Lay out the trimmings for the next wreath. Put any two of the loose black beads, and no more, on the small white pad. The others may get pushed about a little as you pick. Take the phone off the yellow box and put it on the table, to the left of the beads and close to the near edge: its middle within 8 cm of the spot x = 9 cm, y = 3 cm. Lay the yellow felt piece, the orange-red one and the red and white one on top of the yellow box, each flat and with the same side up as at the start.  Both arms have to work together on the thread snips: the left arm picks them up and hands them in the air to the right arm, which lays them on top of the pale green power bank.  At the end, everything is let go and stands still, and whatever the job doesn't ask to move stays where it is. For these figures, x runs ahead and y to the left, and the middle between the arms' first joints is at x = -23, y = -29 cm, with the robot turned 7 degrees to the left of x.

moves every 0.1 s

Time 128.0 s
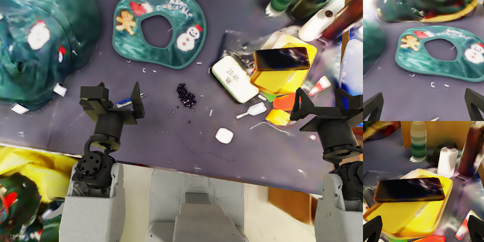C583 R582612283503535594600500497089e570602124 L458613288503535593600498498090e456602129

L492503497498508500500
L485506492495516500500
L475507490493519502500
L473509489493519504500
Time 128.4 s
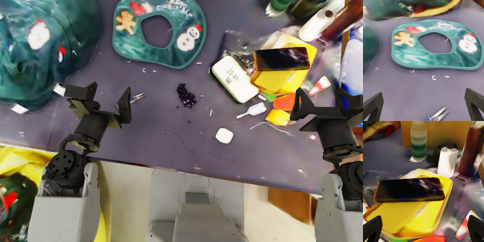C583 R582612283503535594600500497089e570602124 L452614287520540590598498479090e442601130

L481509490493519503500
L488507493495513502500
L485507492495513502500
L484507491495517502500
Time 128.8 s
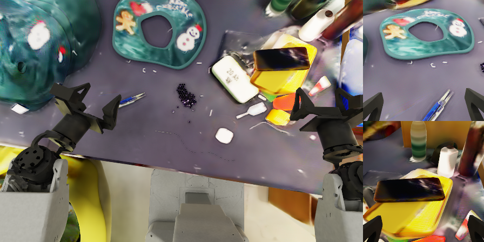C583 R582612283503535594600500497089e570602124 L447617284537546581591498459090e424597132

L481509489494519504500
L480505494496512504500
L483504494496513503500
L485506491495517503500
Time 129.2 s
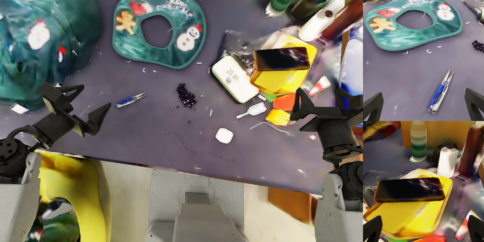C583 R582612283503535594600500497089e570602124 L441619281551551569581499441090e408590136

L480508489494520504500
L472507491495519506500
L482504495497511504500
L487503495498510503500
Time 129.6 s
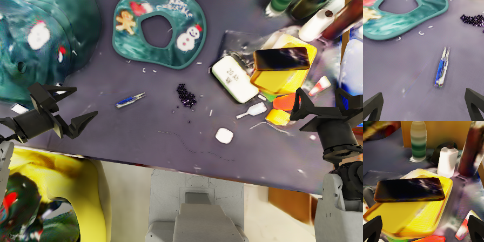C583 R582612283503535594600500497089e570602124 L433621279560558555567501426090e392581142

L490503493497512502500
L488506492496512503500
L488502498498506503500
L493500498499506502500
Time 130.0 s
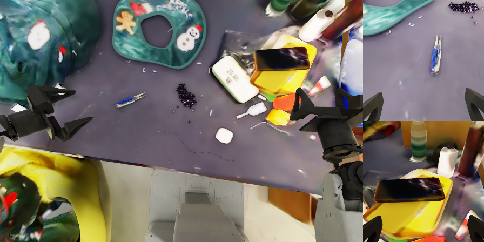C583 R582612283503535594600500497089e570602124 L429623277565561545557500418090e386576145

L494501497499507502500
L493502496498507502500
L491501497498506502500
L492501497499506502500
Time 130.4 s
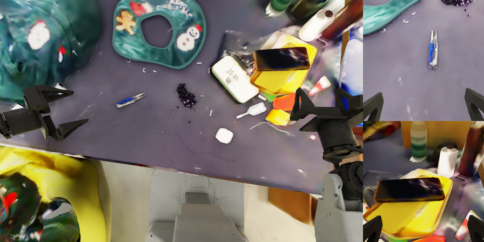C583 R582612283503535594600500497089e570602124 L427624276567563539549501413090e382574148

L493502496499507502500
L496502497498504501500
L498500499
hold
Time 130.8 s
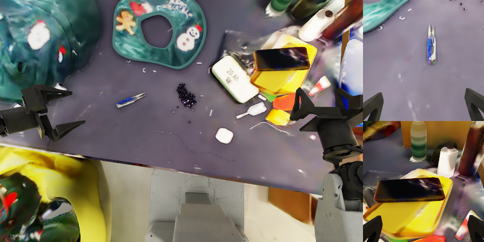C583 R582612283503535594600500497089e570602124 L425624275568564536545502411090e381572150

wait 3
L509503502500501500500
L517506504500502500500
L523508507
L521506509500502500500
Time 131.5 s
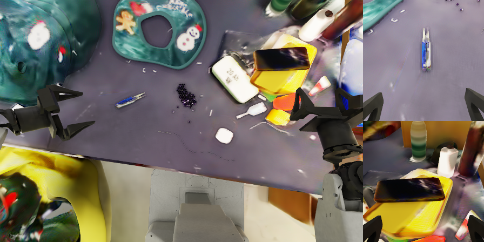C583 R582612283503535594600500497089e570602124 L432627276569564533543501410090e381574152

L513502507
L512502506500501500461
L512503507500500500461
L514505505500501500475
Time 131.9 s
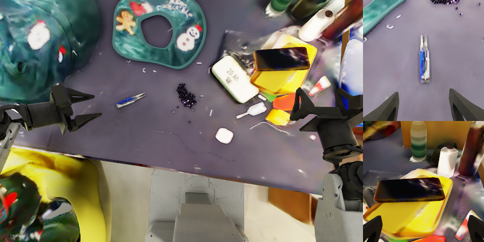C583 R582612283503535594600500497089e570602124 L438629277570565531541500409051e382576155

L509503504
L505502504
L505502504
L507502504
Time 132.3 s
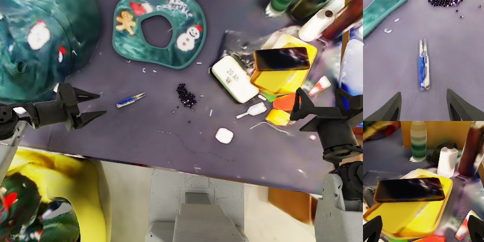C583 R582612283503535594600500497089e570602124 L440630279570565531540501408050e383577156

L508503502
L507503503
L507502503500501500500
L505501503
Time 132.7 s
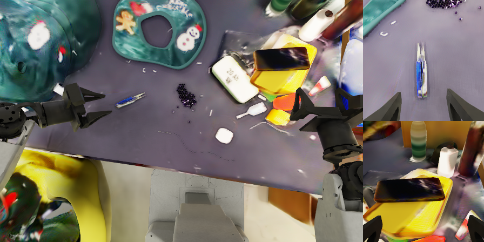C583 R582612283503535594600500497089e570602124 L443631279570564531540501408050e384579157

L501500502
hold
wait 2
L506509503500499499496
L512517506
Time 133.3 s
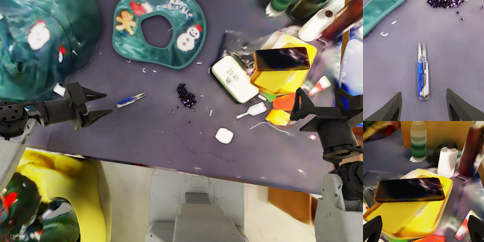C583 R582612283503535594600500497089e570602124 L444633280570565531540500408047e385580158

L514521508
L512517507
L507512508
L504505506
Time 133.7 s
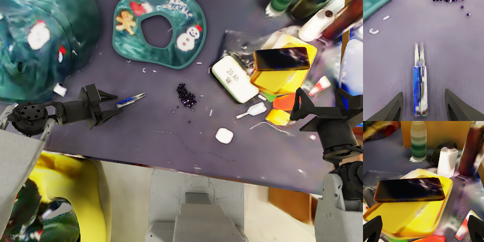C583 R582612283503535594600500497089e570602124 L449640281570564531540500408046e389584161

L502505504
L502507502
L502509502
L502508501
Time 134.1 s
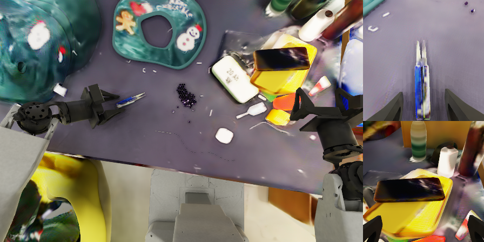C583 R582612283503535594600500497089e570602124 L449643282570564531540500408046e390585161

L501507502
L501507502
L501506502
L502503501501500500460
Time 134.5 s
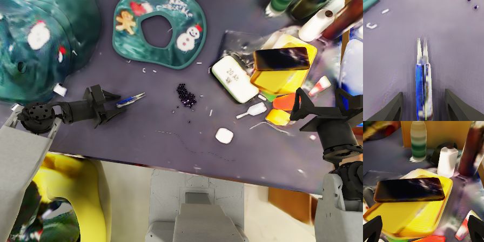C583 R582612283503535594600500497089e570602124 L449645283570564531541501409039e391586162

L501502500500500500460
L502502498500500500470
L501501499500500500487
L501501499500500500488
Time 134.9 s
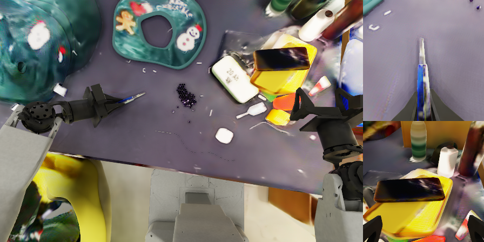C583 R582612283503535594600500497089e570602124 L449645283570564532540501409014e391586162

L501501499500500500488
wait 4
L500488500
L500476500
L491463503
L479454509
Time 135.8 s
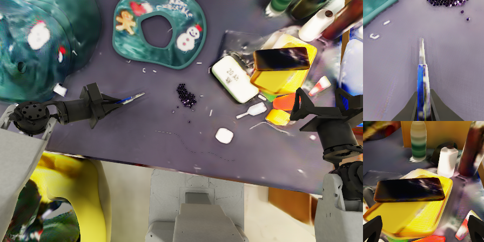C583 R582612283503535594600500497089e570602124 L449637282571564531540500409014e389584161

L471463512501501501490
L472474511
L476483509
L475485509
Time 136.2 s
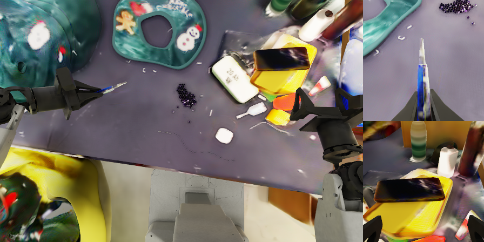C583 R582612283503535594600500497089e570602124 L439627287570564531540501408014e383579164

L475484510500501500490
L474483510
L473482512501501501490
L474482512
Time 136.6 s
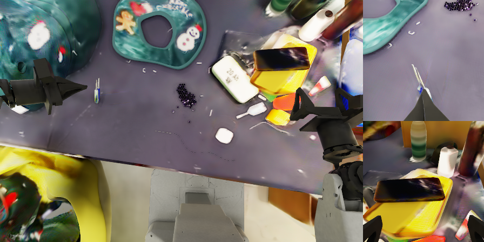C583 R582612283503535594600500497089e570602124 L430622290571564529539500408000e380576166

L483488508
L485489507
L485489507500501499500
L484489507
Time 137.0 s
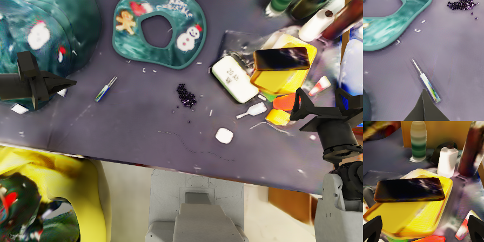C583 R582612283503535594600500497089e570602124 L424620292571564529538499408000e379574168

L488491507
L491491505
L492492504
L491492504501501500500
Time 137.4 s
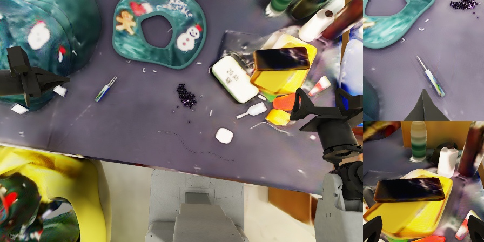C583 R582612283503535594600500497089e570602124 L421618293571564528538499407000e378573170

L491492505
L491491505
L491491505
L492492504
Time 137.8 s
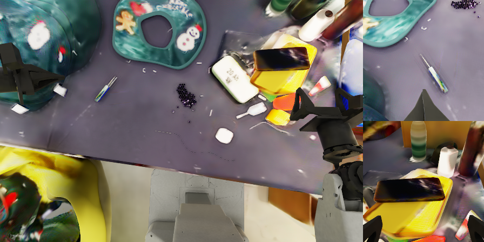C583 R582612283503535594600500497089e570602124 L419616294571564528537500407000e377572171

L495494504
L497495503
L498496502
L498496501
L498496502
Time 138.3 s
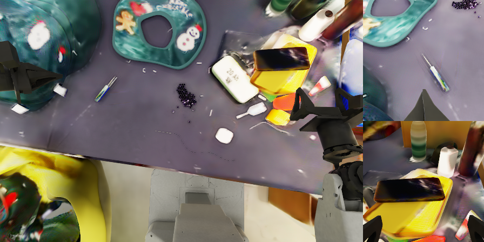C583 R582612283503535594600500497089e570602124 L418616294571564528537500407000e377571171

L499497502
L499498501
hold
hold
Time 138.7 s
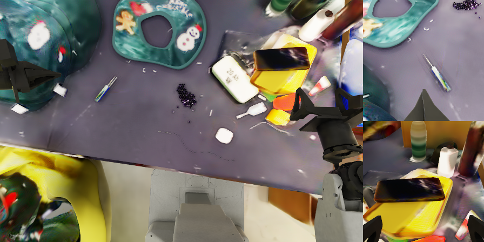C583 R582612283503535594600500497089e570602124 L418615295571564529537500407000e377571170

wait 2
L505508495500493500540
L510517489500486500540
L515526481499482500540
L521535474497483498521
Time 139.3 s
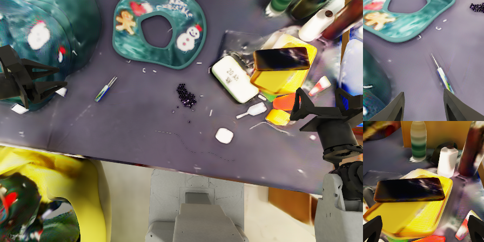C583 R582612283503535594600500497089e570602124 L419619293564564543554503416046e380575163

L514523482497490498508
L510515488499491499500
L506510494501489501500
L508511492501488500500
